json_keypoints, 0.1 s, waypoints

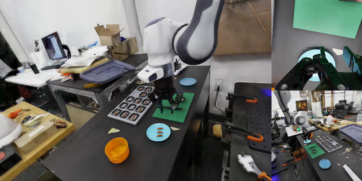R 426 90 72, 1 0 -100, -98 -19 -1, 38. Camera 225 530 450, 54 -70 -47, -84 -50 -22
{"arm": {"points": [424.4, 90.1, 192.2, 454.4, 95.3, 72.5, 397.0, 84.2, 71.9]}}

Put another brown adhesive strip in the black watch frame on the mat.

{"arm": {"points": [437.5, 154.5, 184.9, 464.8, 164.1, 64.8, 409.5, 145.0, 65.0]}}
